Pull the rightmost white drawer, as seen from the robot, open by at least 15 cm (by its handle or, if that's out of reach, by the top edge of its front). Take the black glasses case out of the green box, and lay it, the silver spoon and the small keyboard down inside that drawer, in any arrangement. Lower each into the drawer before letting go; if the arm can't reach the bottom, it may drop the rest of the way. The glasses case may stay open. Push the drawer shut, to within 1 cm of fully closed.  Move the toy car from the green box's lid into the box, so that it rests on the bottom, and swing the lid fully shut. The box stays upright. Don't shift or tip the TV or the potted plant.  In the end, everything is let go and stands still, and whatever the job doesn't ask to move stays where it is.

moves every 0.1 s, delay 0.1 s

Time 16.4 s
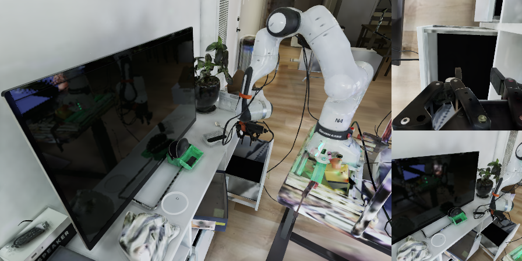C534 R573694512499600499407500536050e592526493

R458422463501500499510
R456423462501500500519
R455425461501500500511
R453432462500499500521
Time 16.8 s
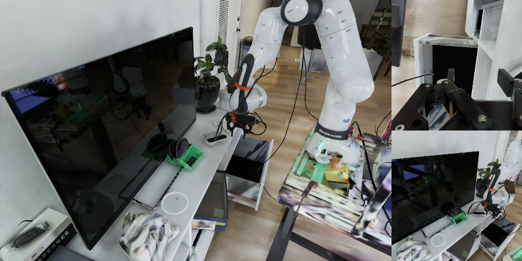C534 R556674501500600500406500533068e590510466

R450438463500499500513
R444450465500500501514
R436459469501501502506
R428472473502502502500
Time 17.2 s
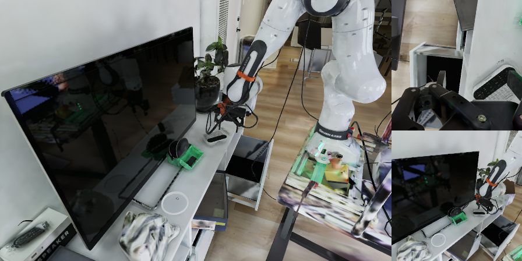C534 R539657489499600499405500530087e597501452

R422482477502502502500
R419493480503502502500
R416503483504502502500
R421510485504502501500
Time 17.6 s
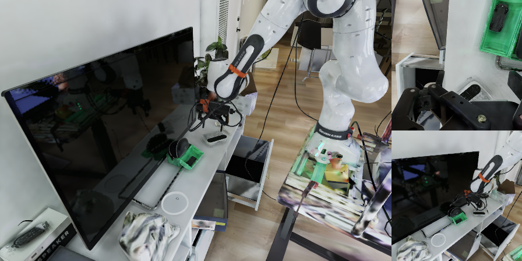C534 R516649479495600499405496531088e595503447

R425513486504502501500
R435512489503502501500
R444510491503502501500
R457508495
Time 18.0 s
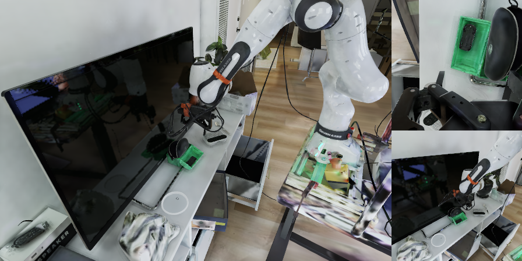C534 R496651473493600501405493531088e586510443

R467506497
R479504499
R487502501
R493501501
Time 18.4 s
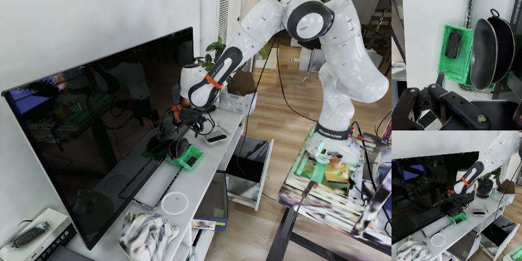C534 R488652472492600501405492531088e581515442

R495501501
R496500502
R497501502
R497501502
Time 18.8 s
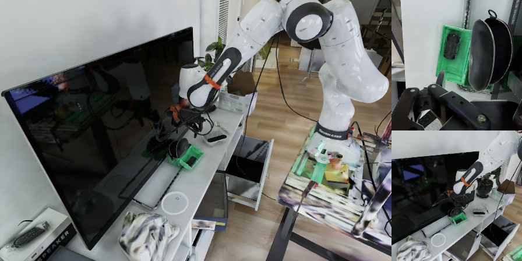C534 R487653472492600502405492531088e580516442

R498501502
hold
hold
hold
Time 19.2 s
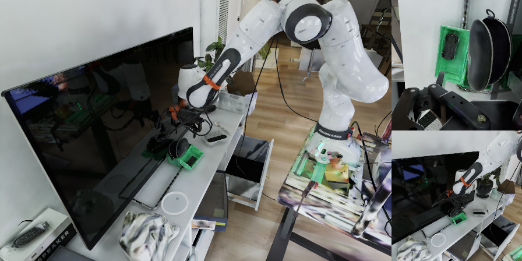C534 R486653472492600502406492532088e580517442

hold
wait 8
R500507499
R499515499
R497524499
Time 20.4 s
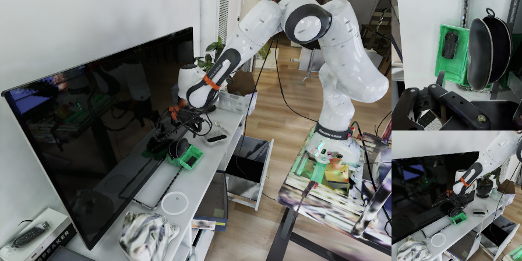C534 R486653472493600503406492532088e579517442

R495532499
R492532498
R490531499499500503500
R489528499499500503500
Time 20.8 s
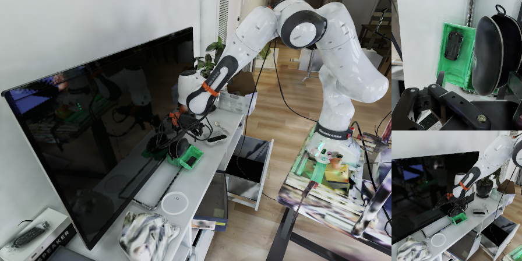C534 R487660472495600504405494531088e576521441

R489526499498500504500
R489523498498501504500
R490521498498501504500
R492515498498500504486
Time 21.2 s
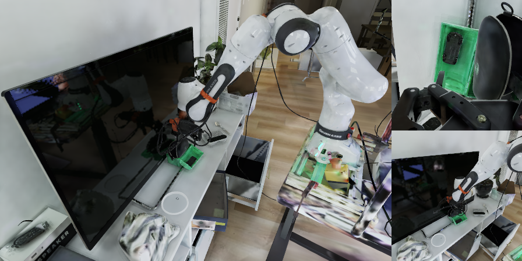C534 R487667473495600505405494531088e573525441

R493510497497500503486
R494505497497500503474
R494503497497500504483
R495502496497500503471
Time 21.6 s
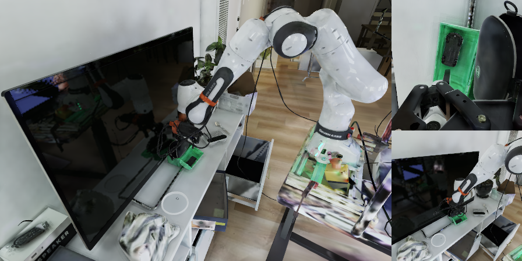C534 R486669473495600505405494531070e572527442

R496502496497500503479
R497502496497500503473
R498502496497500503482
R499502495497500503471
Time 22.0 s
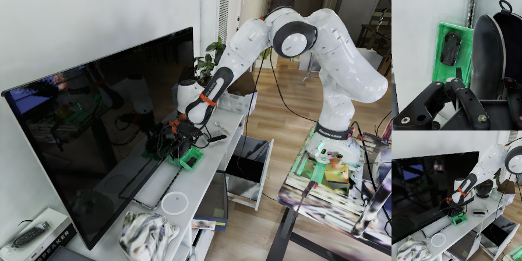C534 R486669473495600505405494531041e572527442

R499502495497500503477
R500501495497500503472
R500501495497500503481
R501501496497500503488
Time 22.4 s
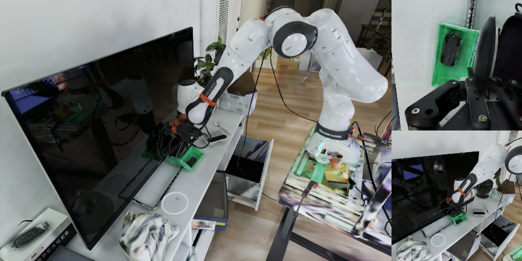C534 R486669473495600505405494531012e572527442

R501501496497500503491
R501494496497500503492
R502487495497500503492
R504478495497500503492
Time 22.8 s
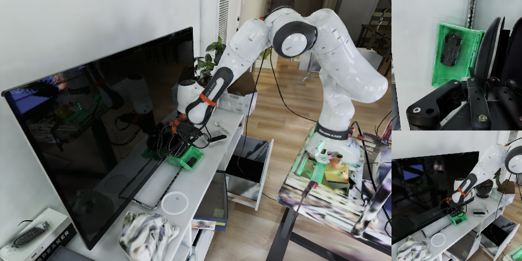C534 R486669473495600505405494531009e572527442

R506470494498500503492
R513462493498500502492
R521457491
R527456490
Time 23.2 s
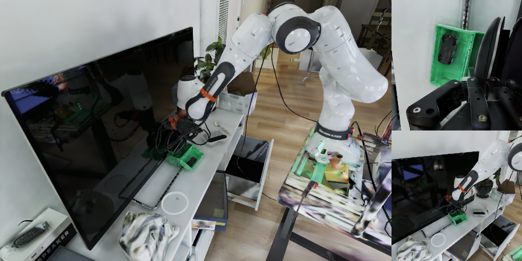C534 R485663472493600504406492532009e575523442

R530456489
R528464489
R526471490
R521481492
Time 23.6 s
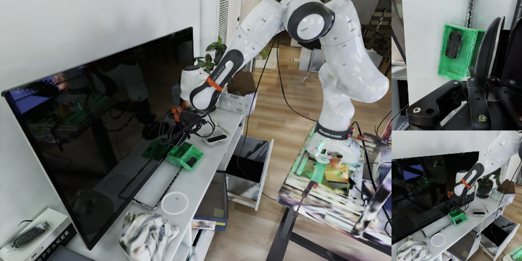C534 R489653471493600504405492531009e581515441

R516489494
R513493496
R510495497
R509495497
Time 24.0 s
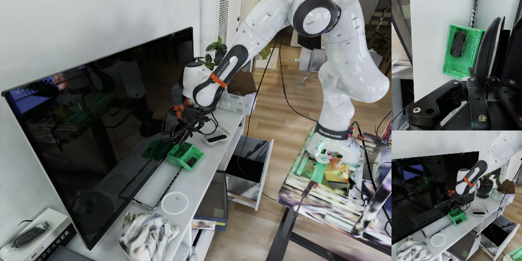C534 R492650470493600503405492531009e584512441

R508495497
R507495497
R504495498
R502497499
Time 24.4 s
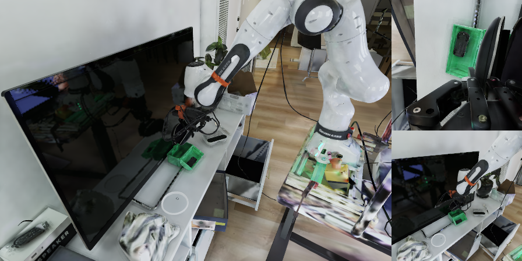C534 R494649469493600503405493531009e585511441

hold
hold
R497502501
R497502501
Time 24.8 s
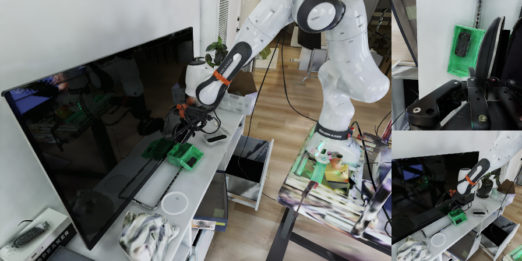C534 R494648469493600502405493532009e586510441

R497502501
R498502501
R498502501
R498502500
R499502500
R499502500
R499502501
R499502501
R498502501
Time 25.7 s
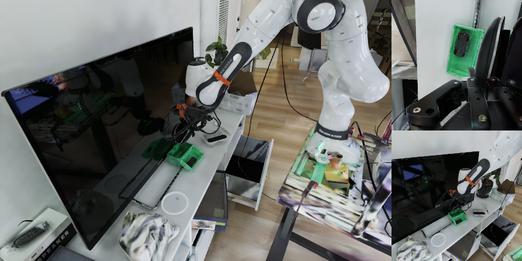C534 R494649469492600503405492531009e586510441

R498501500
hold
R498500500
R498499500
R506500502
R515501504
R534502509
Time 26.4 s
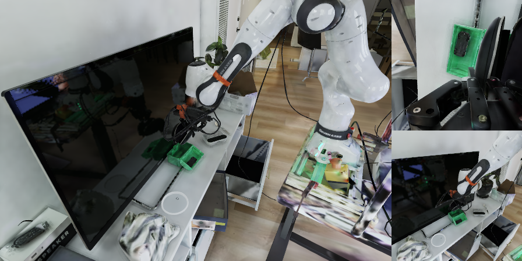C534 R494649469492600503405492531009e586510441

R552503513499500499492
R573502516
R587498517497498498492
R596495517496497498492
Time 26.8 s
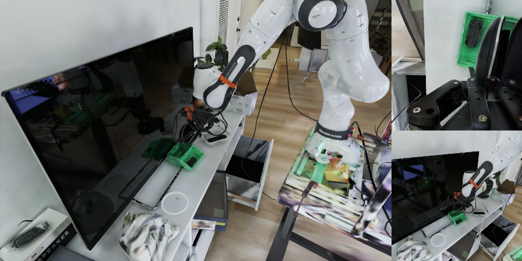C534 R506653474494600505406493534009e589508442

R600493517496497498492
R601493516496497499492
R601494514496497499492
R599496514496497499492
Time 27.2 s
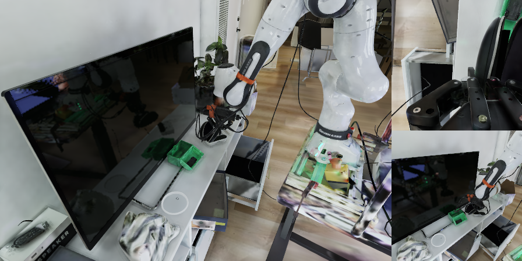C534 R532655482498600504406496534009e598501447

R597498515496497500492
R592504519496496500492
R589510523496496500492
R581520530496498500492
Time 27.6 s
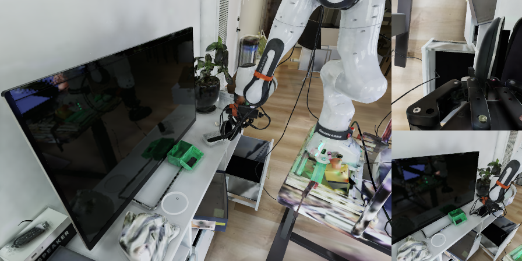C534 R559657489501600503406500533009e606497454

R573528535497499501492
R561540542
R554550548499499500492
R545562553e486552597
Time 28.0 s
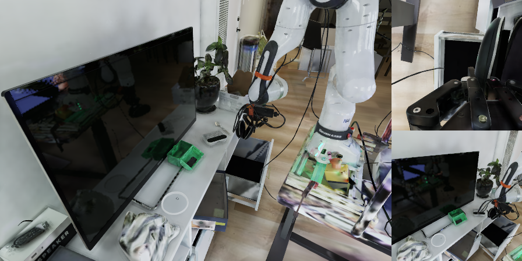C534 R579664500500600501406500534009e606499466

R537571557499500500492e491563604
R530577559498501500492
R524580557
R519579556498500501492
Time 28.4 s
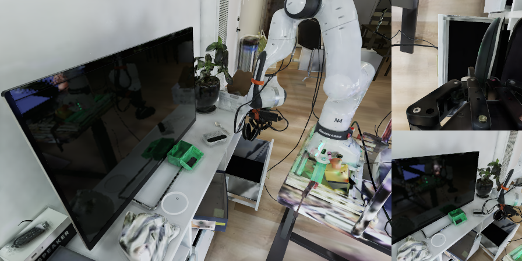C534 R592681517501600501407501536009e604513490

R516577555
R517576556499500501492
R519575558
R522575560500500501492
